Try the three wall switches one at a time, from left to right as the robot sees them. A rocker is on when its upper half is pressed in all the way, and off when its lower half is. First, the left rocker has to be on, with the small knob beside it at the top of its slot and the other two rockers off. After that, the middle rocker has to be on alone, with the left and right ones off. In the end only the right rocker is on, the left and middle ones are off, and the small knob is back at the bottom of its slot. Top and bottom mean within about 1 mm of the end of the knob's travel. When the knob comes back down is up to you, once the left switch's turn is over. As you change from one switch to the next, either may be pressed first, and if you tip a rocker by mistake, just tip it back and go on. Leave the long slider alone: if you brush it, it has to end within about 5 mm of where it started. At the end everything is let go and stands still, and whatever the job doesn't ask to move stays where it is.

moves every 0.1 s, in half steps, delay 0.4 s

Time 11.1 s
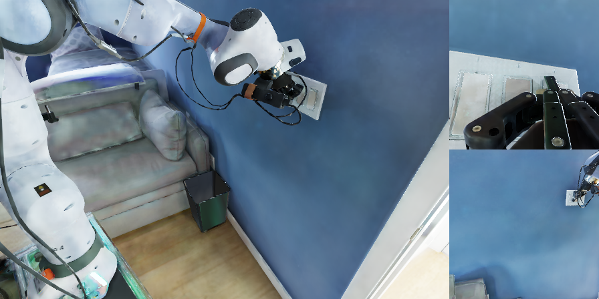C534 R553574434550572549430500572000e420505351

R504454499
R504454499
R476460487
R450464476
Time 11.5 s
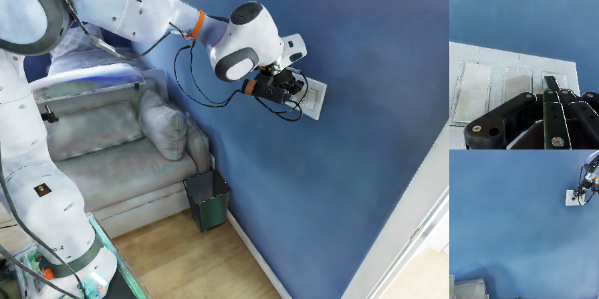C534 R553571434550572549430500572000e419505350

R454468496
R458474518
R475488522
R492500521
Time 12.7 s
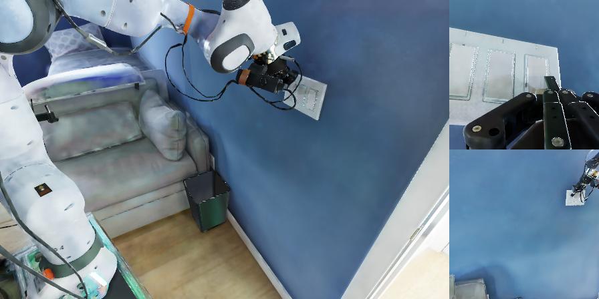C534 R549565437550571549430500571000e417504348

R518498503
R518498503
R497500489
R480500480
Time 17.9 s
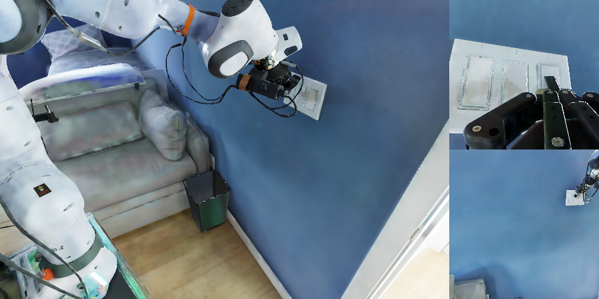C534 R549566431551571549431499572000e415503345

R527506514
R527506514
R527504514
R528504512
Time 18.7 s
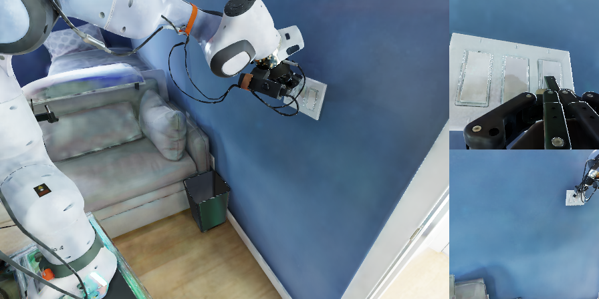C534 R551566433551570550431499573000e417504347

R528506510
R527506509
R527506509
R528506510
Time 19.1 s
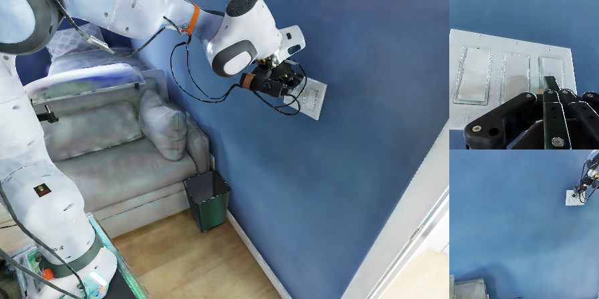C534 R552566434551570550431499573000e417504348

R532506511
R500500500500500500500
hold
hold
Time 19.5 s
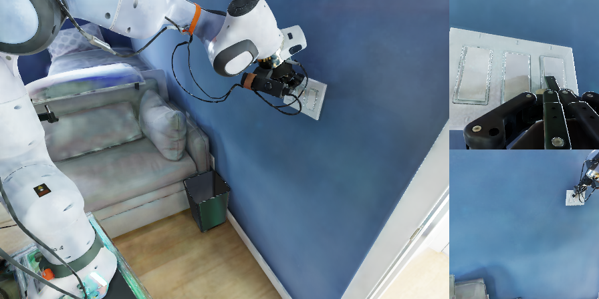C534 R552566434551570550431499572000e418504349

hold
R513502497
R525504499498502501500
R525508499
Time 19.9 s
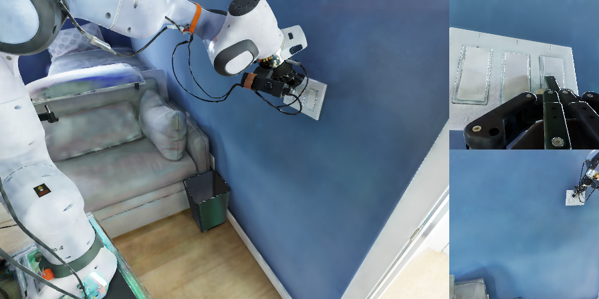C534 R552566434551570550431498572000e418504349

R524514502
R521518506
R521522508
R519524507
R519526507
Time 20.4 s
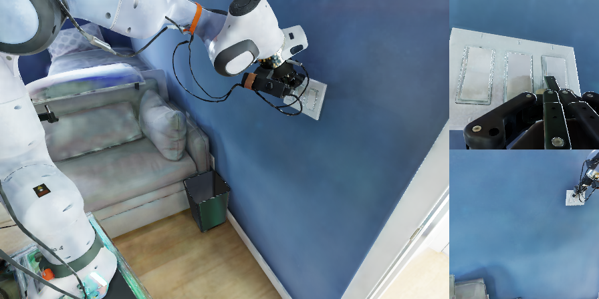C534 R553566433551570550431498573000e418505349

R519528507
R519528507
R521528508
R521526508
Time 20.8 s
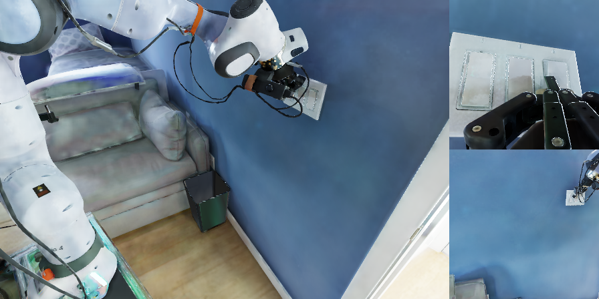C534 R553568433550571550431498573000e418505349

R521526508
R521526508
R497526497
R473524486
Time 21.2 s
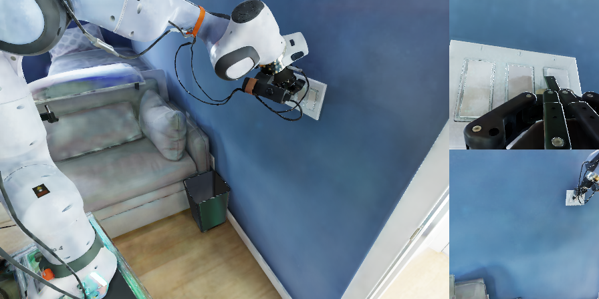C534 R553570433549571550431497572000e419505350

R473530507
R477526531
R494514536
R512508532
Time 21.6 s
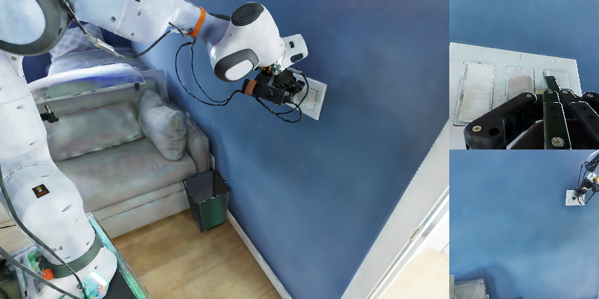C534 R553572433550571550431498572000e419505350

R521506520
R529506514
R531504515
R534504513
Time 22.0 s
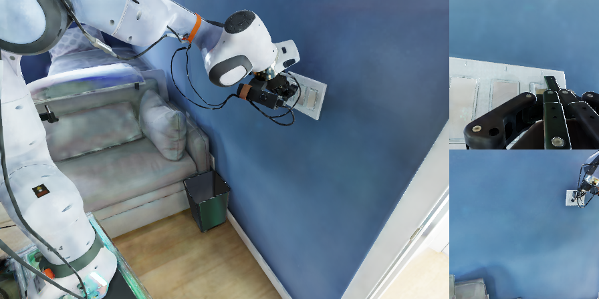C534 R549575436550571550430498572000e418505350

R534504513
R534504513
R534504513
R534504513
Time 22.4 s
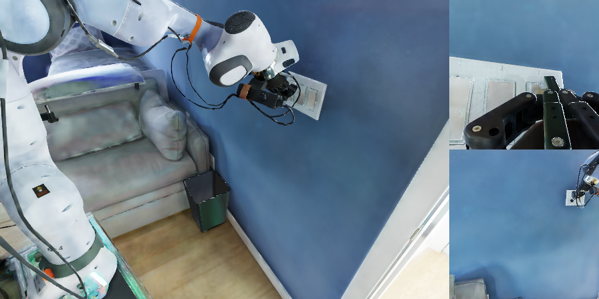C534 R549575437550571550430498571000e419505351

R536504512
R538504514
R511504499
R485504486
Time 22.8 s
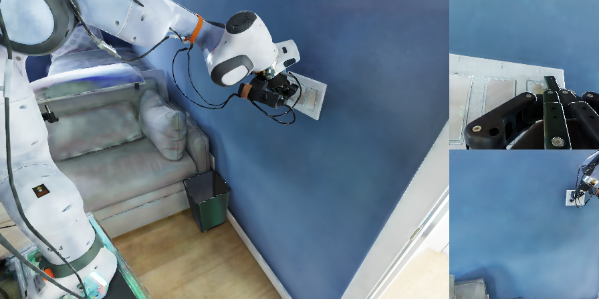C534 R550575438550571550430499571000e419505352

R480504482
R488482461
R501456444
R527438437
R547432434
R547454457
R544474483495498503500
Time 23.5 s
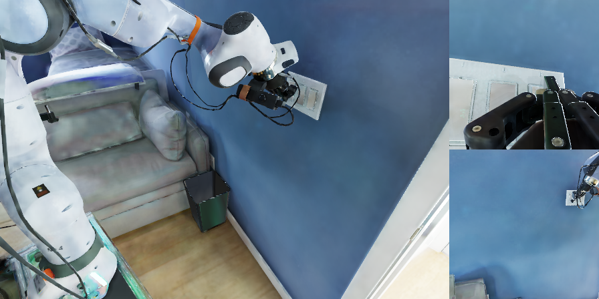C534 R549574436551570550431499572000e418505350

R531494502495498503500
R524506513495498503500
R525512513495498503500
R525510513495498503500
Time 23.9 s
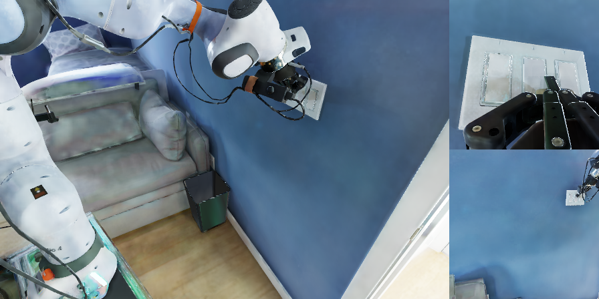C534 R554565427552569550432498573000e417504346

R525508513495498503500
R525506513
R528506512
R528506512
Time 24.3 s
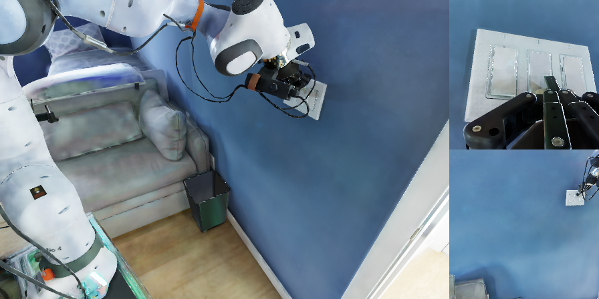C534 R555564427552569550432499573000e417504346

R530506512
R534506513
R536506514
R536506514
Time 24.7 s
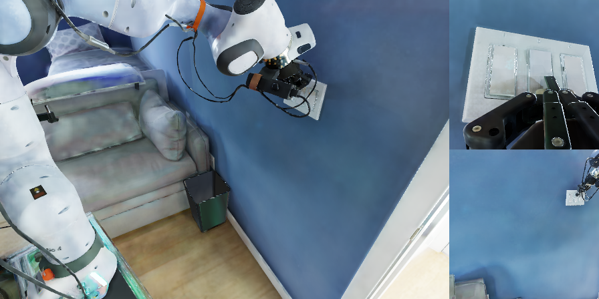C534 R556564428552570550432499573000e418504347

R536506514
R536506514
R536506514
R536506514
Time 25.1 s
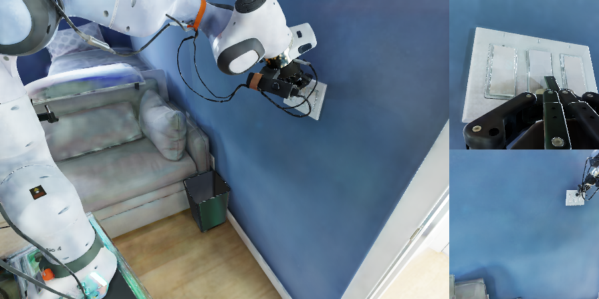C534 R556564428551570550431498573000e418504347

R536506514
R536506514
R536506514
R510506501
R483506487
R477506484
R477528484
R479548486
R496564499
R512570509
R527552516
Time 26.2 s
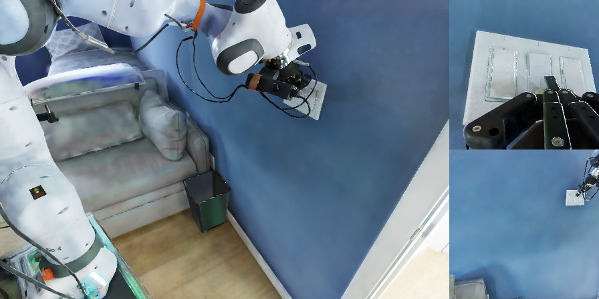C534 R555565427551570550431498573000e418504347

R537532518
R537516516
R537504516
R535498516
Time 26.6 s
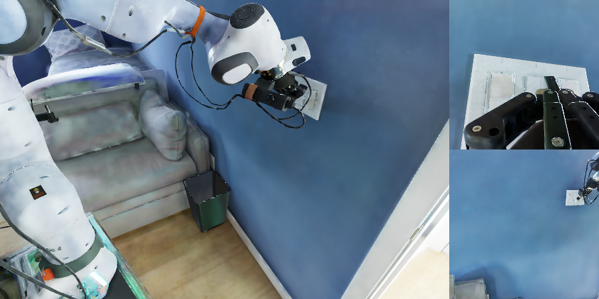C534 R553573426550571550431498572000e417504347

R534500513
R534502513
R532504513
R534504513
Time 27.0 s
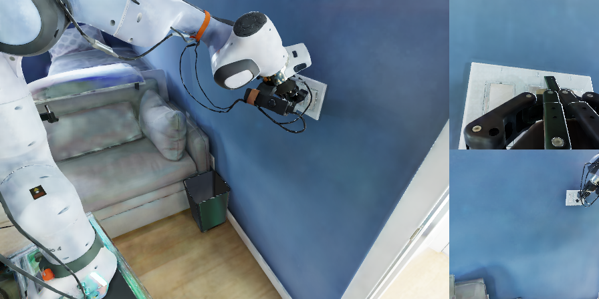C534 R555576427550571549431498572000e419505349

R534502513
R534502513
R538502514
R510502501
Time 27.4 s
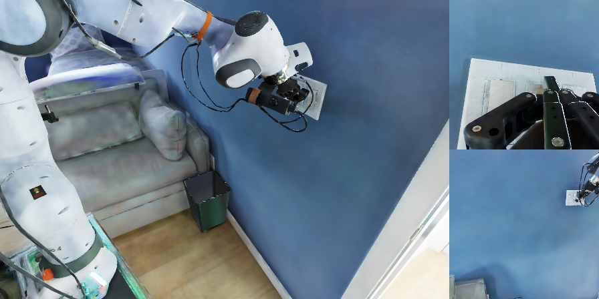C534 R556575428550571549431498572000e420505350

R485502486
R478502482
R488480461
R501456444
R527438437
R546434436
R546454459
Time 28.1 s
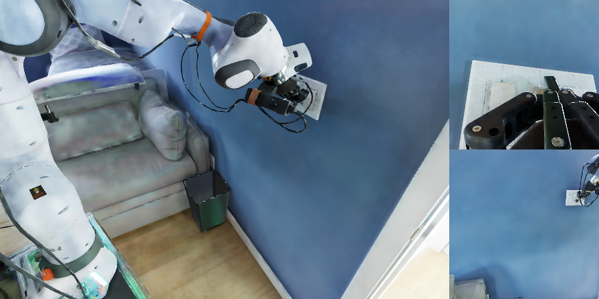C534 R555575427551571549431498573000e420505349

R543474485495498503500
R532494503495496503500
R526506511495496505500
R526512511495498505500
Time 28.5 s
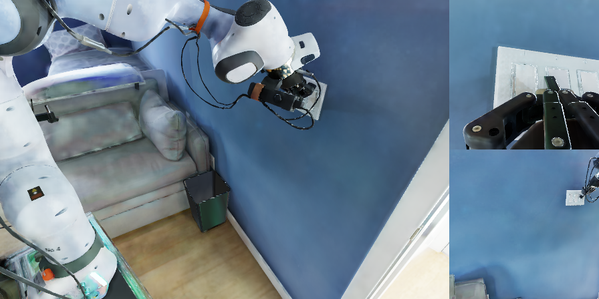C534 R558567419552569550432499574000e418504345

R528510510495498503500
R529508508
R529506508
R529506508
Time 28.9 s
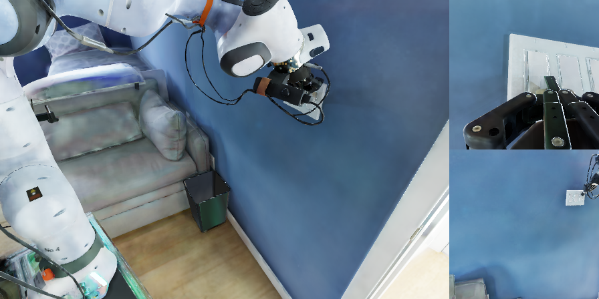C534 R560564417552569550432498573000e418504345

R531506508
R535506509
R536506512
R540506513
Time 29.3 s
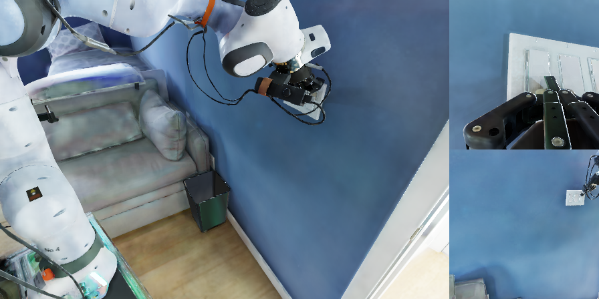C534 R561564418552570550431499573000e419504346

R540506513
R540506513
R540506513
R540506513
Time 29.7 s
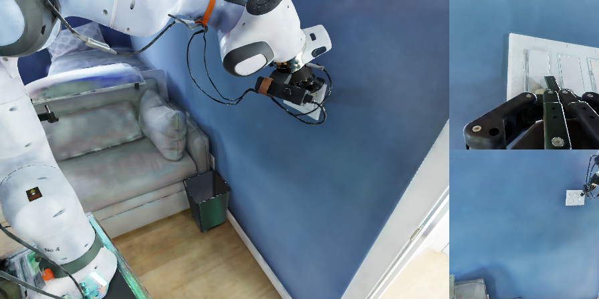C534 R561564418551570550431498572000e419504346

R540506513
R540506513
R540506513
R540506513
R513506499
R488506484
R479506480
R453502467496502499540
R431494457496500499540
R422488458498500501540
R422456460499502502540
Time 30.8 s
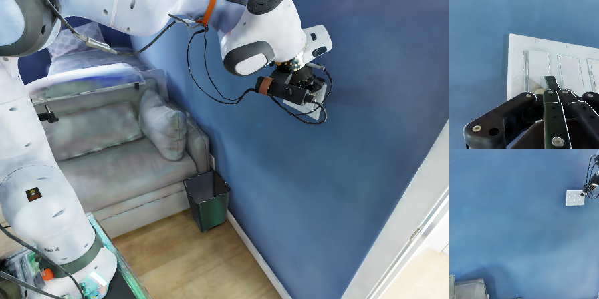C534 R561565418550570550431498572000e419504345

R429428464499502502540
R448424471499502502540
R465432478499502504540
R480456482498502506540
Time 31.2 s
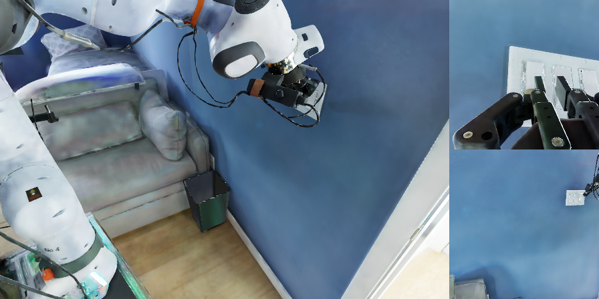C534 R554564413551571549430500572025e413502340

R491476487498504506532
R498492491496504507523
R502498494496504507514
R503500495496504507505
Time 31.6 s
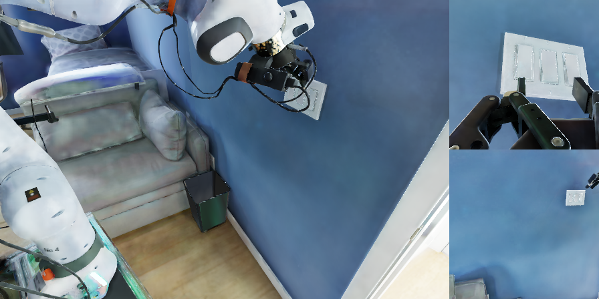C534 R547552410552569551430500571061e405501332

R506500493496504507500
R506500493496504507500
R506498493497504505500
R506498493497504505500
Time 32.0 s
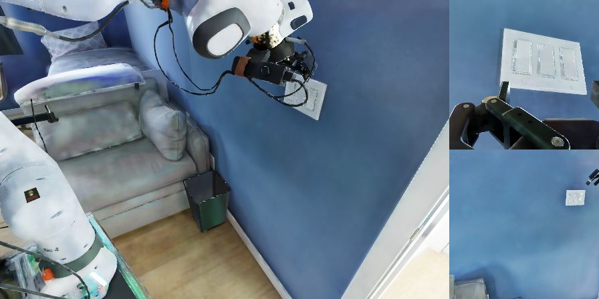C534 R545549410552569551430500572088e404501331

R506500493497504505500
R506500493497502505500
R507500498
R506500500
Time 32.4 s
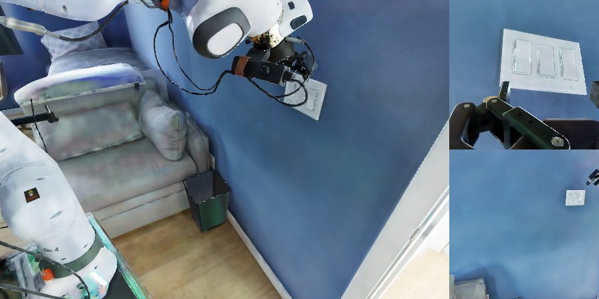C534 R545549410552569551430500572088e404501331

R508502502
R507506504
R505506503
R504504501
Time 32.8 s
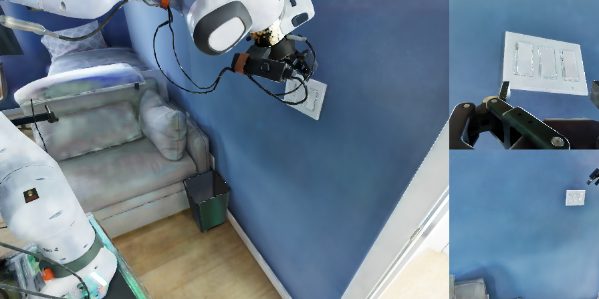C534 R545549408551571549431499572088e404501331

hold
hold
hold
hold
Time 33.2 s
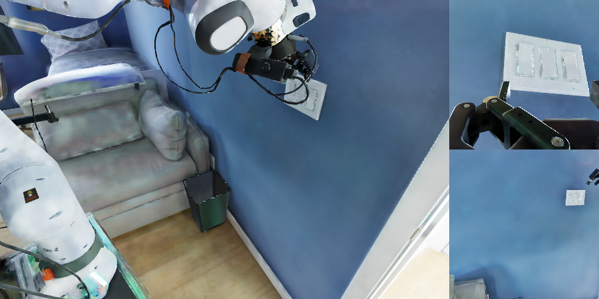C534 R546549409550571549431499573088e404501331

hold
hold
hold
hold
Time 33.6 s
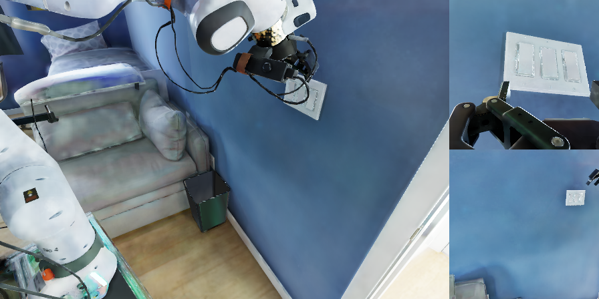C534 R546549409550571549431499573088e405501332

hold
hold
hold
hold
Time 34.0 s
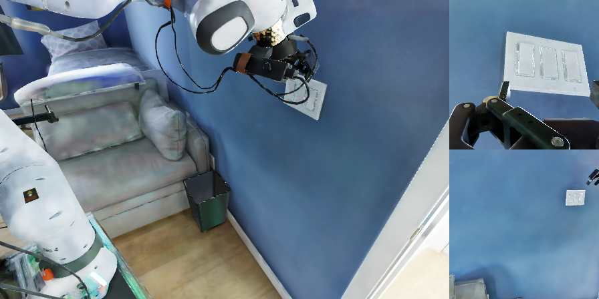C534 R546549409550571549431499573088e405501332

hold
hold
hold
hold
